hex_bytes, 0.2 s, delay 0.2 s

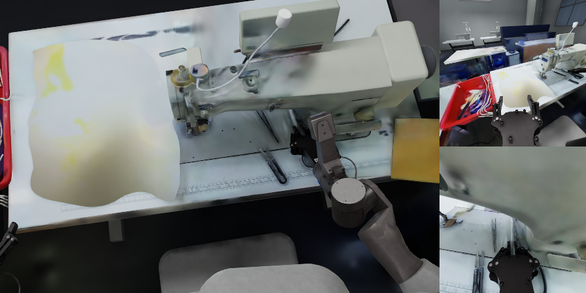R 192 1017 342, -27 56 79, 95 0 32, 8. L -419 817 90, 22 27 94, 97 1 -23, 70. Camera 1057, 0 96 28, 100 0 0

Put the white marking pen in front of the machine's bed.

7E66A17F886F8237C0FFF800800800800800800000
